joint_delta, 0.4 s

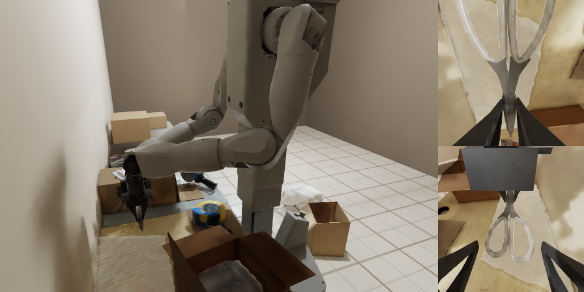R joints -18 -5 14 51 13 17 74, 566 2 174, 1 93 -38, 100 -1 -1, 89. L joints 29 24 -51 -73 -49 35 79, 564 124 177, 0 7 -100, -100 0 0, 19. Torso joints -30. Base. Camera 594 981 745, -34 -87 -34, -93 37 0

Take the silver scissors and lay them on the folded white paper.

R495507504486506505489501 L500500500500500500500481 B500500500
